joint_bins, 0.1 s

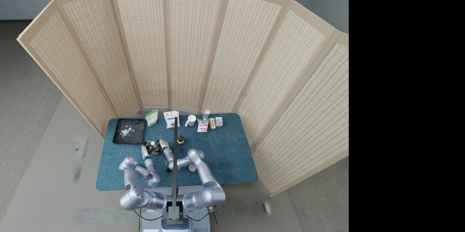R joints 95 -108 15 -75 1 62 1, 420 163 116, -17 89 -43, 98 18 0, 52, tips -20 92 114, -43 139 132, -35 75 73, -49 70 65, -64 71 56. L joints -62 -103 -11 -116 8 125 -31, 414 165 228, 77 -64 -1, 64 77 -1, 28, tips 8 96 113, 31 125 142, 37 66 97, 46 70 74, 63 69 66. Camera -108 -5 1397, 56 0 -83, -1 -100 -1

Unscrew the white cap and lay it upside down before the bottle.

127 128 128 128 127 129 130 217 124 121 134 127 136 127 128 128 128 128 128 128 128 128 128 128 134 138 122 132 127 129 0 128 128 128 128 128 128 128 128 128 128 128 128 128 128 128
